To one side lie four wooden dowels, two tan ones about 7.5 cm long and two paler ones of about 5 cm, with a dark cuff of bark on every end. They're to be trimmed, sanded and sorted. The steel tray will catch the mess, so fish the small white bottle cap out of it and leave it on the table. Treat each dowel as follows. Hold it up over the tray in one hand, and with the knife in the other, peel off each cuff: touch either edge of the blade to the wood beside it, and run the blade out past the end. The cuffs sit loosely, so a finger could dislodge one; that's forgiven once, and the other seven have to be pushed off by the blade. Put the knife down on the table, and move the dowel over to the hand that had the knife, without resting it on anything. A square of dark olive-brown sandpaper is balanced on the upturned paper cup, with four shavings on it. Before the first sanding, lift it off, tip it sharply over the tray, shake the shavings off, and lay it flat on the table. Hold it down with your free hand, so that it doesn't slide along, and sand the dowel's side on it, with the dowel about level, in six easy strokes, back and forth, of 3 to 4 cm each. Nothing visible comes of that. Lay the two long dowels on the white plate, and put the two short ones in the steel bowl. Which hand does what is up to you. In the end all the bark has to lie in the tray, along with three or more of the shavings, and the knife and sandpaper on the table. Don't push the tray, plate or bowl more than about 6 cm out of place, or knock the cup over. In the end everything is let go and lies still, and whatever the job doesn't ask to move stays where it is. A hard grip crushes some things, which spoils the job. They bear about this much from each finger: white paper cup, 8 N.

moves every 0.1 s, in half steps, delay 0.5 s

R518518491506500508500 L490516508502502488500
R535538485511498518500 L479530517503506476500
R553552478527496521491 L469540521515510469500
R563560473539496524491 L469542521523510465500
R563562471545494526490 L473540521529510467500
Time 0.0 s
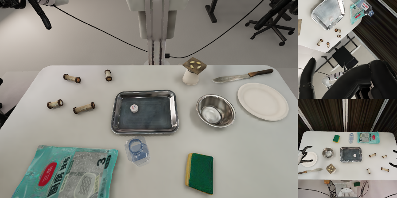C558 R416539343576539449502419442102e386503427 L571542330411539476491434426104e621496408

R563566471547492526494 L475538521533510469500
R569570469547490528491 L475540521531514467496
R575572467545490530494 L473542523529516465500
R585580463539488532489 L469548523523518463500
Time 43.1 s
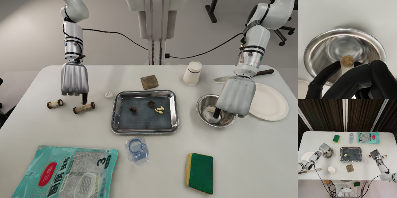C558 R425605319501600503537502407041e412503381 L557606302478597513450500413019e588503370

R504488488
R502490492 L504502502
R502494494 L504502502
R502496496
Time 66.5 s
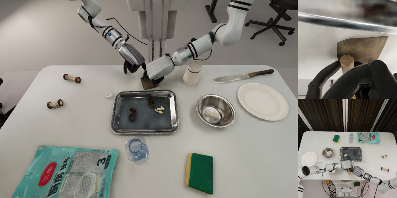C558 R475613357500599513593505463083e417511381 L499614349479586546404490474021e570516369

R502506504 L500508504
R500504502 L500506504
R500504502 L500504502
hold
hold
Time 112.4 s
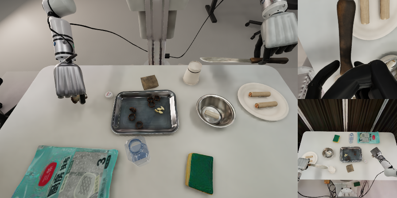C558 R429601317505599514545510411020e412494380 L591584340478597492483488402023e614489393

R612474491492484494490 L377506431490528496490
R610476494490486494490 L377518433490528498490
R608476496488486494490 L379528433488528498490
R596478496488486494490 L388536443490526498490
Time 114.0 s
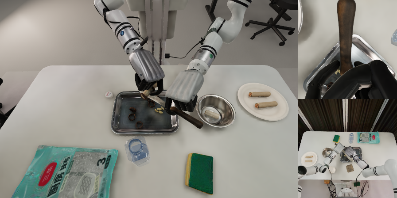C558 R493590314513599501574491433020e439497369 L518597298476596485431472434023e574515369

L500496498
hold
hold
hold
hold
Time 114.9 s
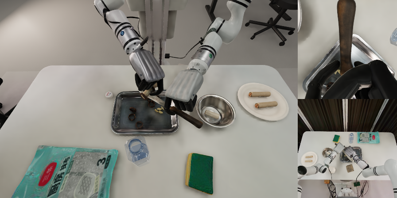C558 R493590314513599501574491433020e439497369 L518597298476596484431472434023e574515369

R502518508 L494482504
R500512508 L500486500502498500490
R496502500 L496490494
R496502500 L490494490
R496504502 L483494485
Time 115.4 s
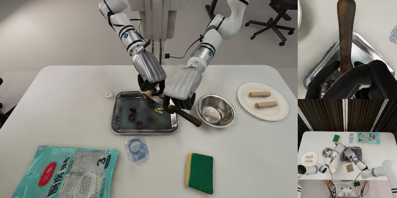C558 R495594315512599499573491432020e441501369 L516595299478596485429473435023e574513368

R496504502 L479494483
R498504502 L475494483
L475492481
R496500496492504506490 L481506487508498494490
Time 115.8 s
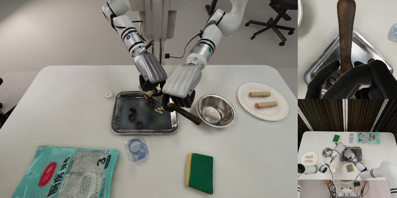C558 R495595316512599498573490432020e442503370 L516593298479597485429474434023e574510367

R492500492487506515490 L488522492514496487490
R491498486477508521490 L486518493523494481490
R489498480469510525490 L486508491529492477490
R491500486471508525490 L482490489527492479490
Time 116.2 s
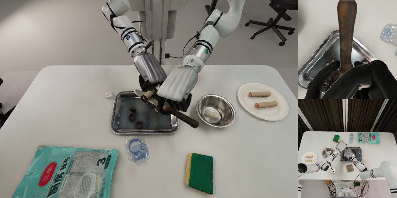C558 R495596316511599499573491432020e442503370 L512591294479597485430474434023e570509367

R492500488473508523490 L486484489525492479490
R496498490483506513490 L488482494517496487490
R502500498494502504490 L490480496508498496490
R502496496 L506492506
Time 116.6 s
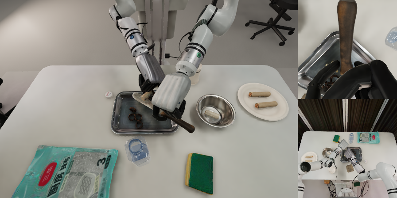C558 R492596314498599486571491430020e448507371 L510594292490599496430490429023e563505365

L511498514
L517502517
L521502517
L523500519
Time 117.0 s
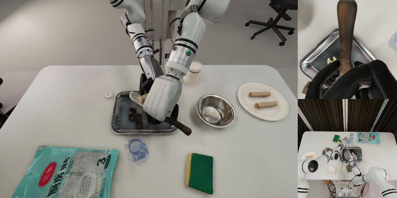C558 R490596312484595472569490428020e455515373 L507591290502599510433509426023e552494363

L525502523
R498488500519494481490 L523500519
R496478500539488462490 L521500515
R484468489535488467490 L516500511
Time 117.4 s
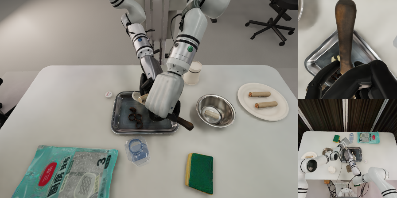C558 R490596312484595472569490428020e455515373 L509590293502599511433509426023e552491363

R486476495531488473490 L514502511
R492490500519494485490 L508500506
R492496498 L506500502
R502502504
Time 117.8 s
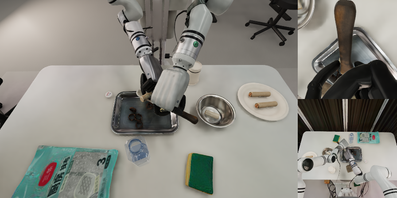C558 R491595313495598482570490429020e451510372 L513590297502599511433509426023e556489363

hold
hold
hold
hold
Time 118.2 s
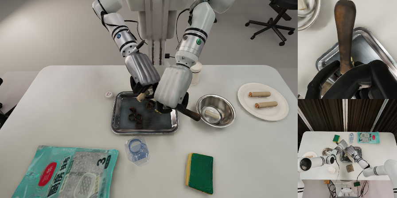C558 R489591311511599499572491431020e438498369 L514590299502599511433509426023e558488363

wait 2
R496488502506502488490 L518494511500496500490
R494478504511504474490 L537488521500492502490
R488474502513506469490 L567478531500482506490
R490476506515506469490 L588468540500474508490
R492474506513506467490 L606462550500466508490
R492474506511506468490 L614458551500462510490
R494476510507506466490 L618466555500462510490
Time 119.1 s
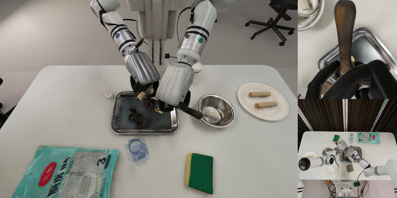C558 R490590312518598503571488430020e436497370 L517590301502599511434509425023e560487363

R496476510503506464490 L620474557498462510490
R496478508503506466490 L620486559500466508490
R500480510505504466490 L620494559500468508490
R504480512505502464490 L623496561500468510490
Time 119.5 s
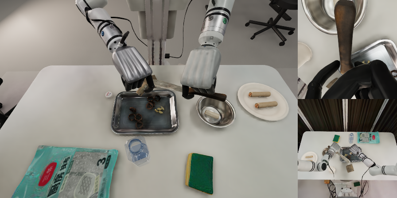C558 R489584314542590511563479425020e425497373 L534584310494599512449507414023e570480365

R505482514507502466490 L623498565500470510490
R507484514509502466490 L623500563498474508490
R507482514511502466490 L623500563498476508490
R509486516513502467490 L623502565500478508490e561486566
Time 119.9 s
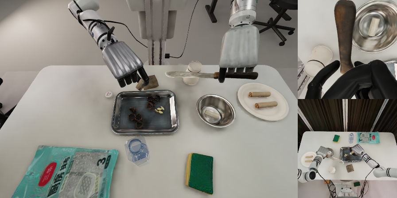C558 R489579316565575512553467422020e417501378 L557580323484598509471504404023e585476370

R511486514513502467490 L623504567502480508490e553482568
R513486514515502467490 L613532561502482508490
R513488516517500469490 L606558558500480508490
R513490516519500469490 L576592549502484510490
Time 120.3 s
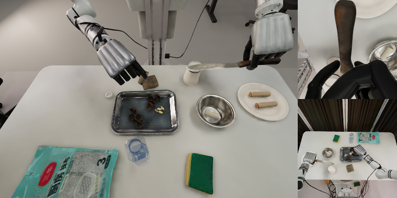C558 R490575318583554515541460418020e413507381 L581579335475597505490502401023e601476380

R513492516521502471490 L550610536502488510490
R515494515523504471490 L525608525504492510490
R517492515523504471490 L515598521504492510490
R517492515525504473490 L504580512502494508490
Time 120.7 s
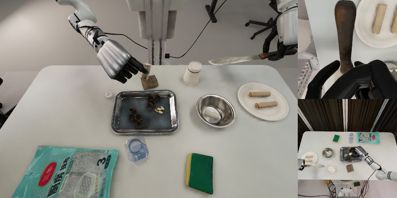C558 R492572321593530519530461413020e413511384 L605583347467595500505502400023e612477393

R517494515525504473490 L500568510502496506490
R517494513523504471490 L494550504
R517494515521504471490 L496536504500496504490
R508496510509504486490 L494520502500498502526
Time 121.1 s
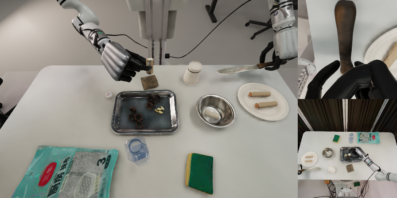C558 R495569324598506520521469407020e413515385 L616602353462592498514503401023e617494397

R502500504 L496510504502498500526
L498504502502500502518
L498502500500500502506
hold
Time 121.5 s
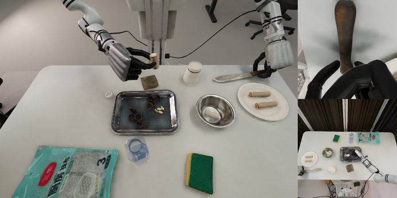C558 R499567327597483516513483402020e414517386 L617614354459591497516504401023e616505399

hold
hold
hold
L494482500
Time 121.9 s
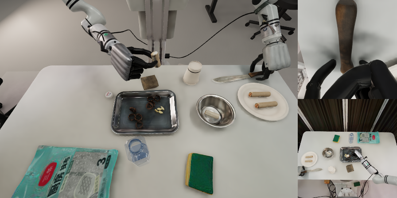C558 R500567328597479515511484402020e414519387 L616616354458591497517505402037e616506399

L492460498500500502500
L459450482497504516505
L429452471495510526505
L399456468495514534505
L388456464494514538500
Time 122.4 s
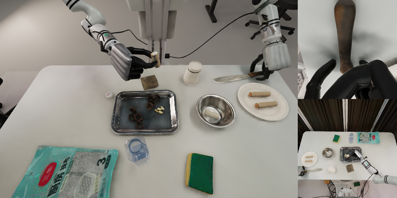C558 R500567328597479514511484402020e414519387 L616615355458591498517505402037e616506399

L384456463494514540500
L382458465494516540500
L382458465494516540505
L381460467494516540505
